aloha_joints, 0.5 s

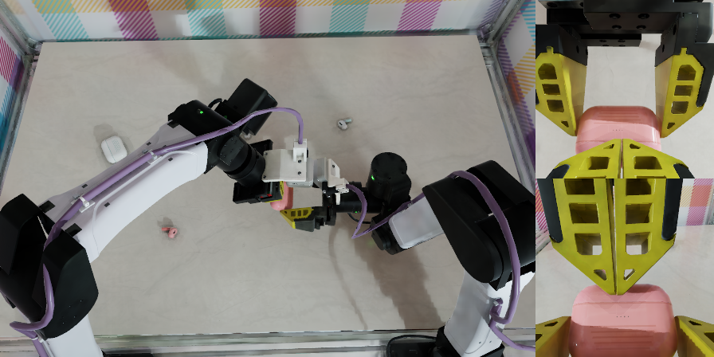R joints 20 114 31 72 -64 -7, 289 -39 101, 9 99 -8, 100 -9 -2, 60. L joints -40 110 92 -54 24 52, 287 -22 132, -5 -49 -87, -100 9 1, 0. Camera -6 2 812, 42 -1 -91, -3 -100 -1
[-0.695, 1.916, 1.605, -0.947, 0.418, 0.903, 0.00, 0.352, 1.982, 0.546, 1.263, -1.121, -0.118, 0.65]

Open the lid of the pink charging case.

[-0.652, 1.871, 1.543, -0.952, 0.414, 0.938, 0.00, 0.351, 1.981, 0.543, 1.286, -1.127, -0.116, 0.21]
